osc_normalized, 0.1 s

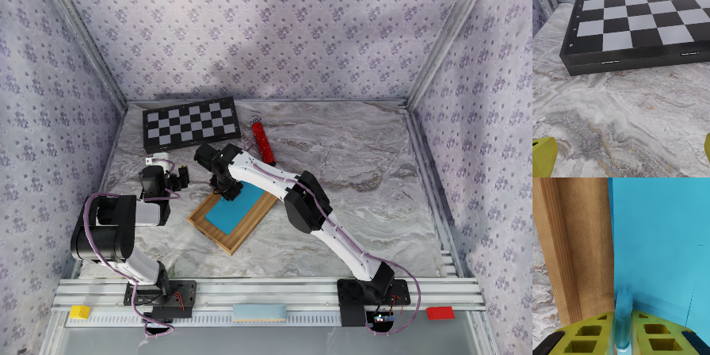R 310 133 27, 10 13 -99, -61 -78 -16, 8. L 380 333 66, 87 16 -46, 16 -99 -4, 93. Camera -173 -7 955, 51 1 -86, 0 -100 -1

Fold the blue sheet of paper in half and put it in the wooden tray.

[0.000, 0.000, 0.000, 0.000, 0.000, 0.000, 0.44, 0.000, 0.000, 0.000, 0.000, 0.000, 0.000, -1.00]
